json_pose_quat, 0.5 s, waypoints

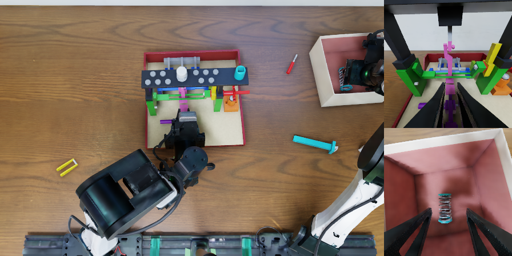R 477 -454 72, 51 -7 -86, -10 -99 3, 62. L 339 45 98, 99 5 -15, 5 -100 -1, 21. Camera 24 27 900, 32 0 -95, 0 -100 0
{"right": {"position": [0.477, -0.454, 0.072], "rotation": [0.026, 0.963, -0.044, 0.266], "gripper": 0.062}, "left": {"position": [0.339, 0.045, 0.098], "rotation": [0.020, -0.758, -0.019, -0.651], "gripper": 0.021}}

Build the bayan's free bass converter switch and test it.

{"right": {"position": [0.478, -0.446, 0.060], "rotation": [0.012, 0.965, -0.038, 0.258], "gripper": 0.063}, "left": {"rotation": [0.020, -0.759, -0.019, -0.650], "gripper": 0.022}}
